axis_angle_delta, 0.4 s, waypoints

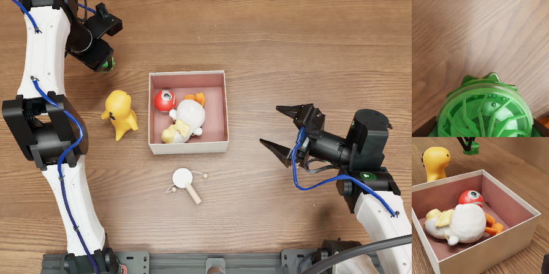R 281 -119 195, 48 83 -27, 87 -48 6, 77. L 481 279 113, 8 -15 -98, -60 -80 8, 50. Camera 29 33 895, 31 -1 -95, -1 -100 1

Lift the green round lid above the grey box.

right position: 0.0 0.0 0.0; rotation: 0.34 0.84 0.41 0.1; gripper: 7.8
left position: -8.0 -15.2 5.1; rotation: -0.76 0.03 0.65 9.8; gripper: 4.4
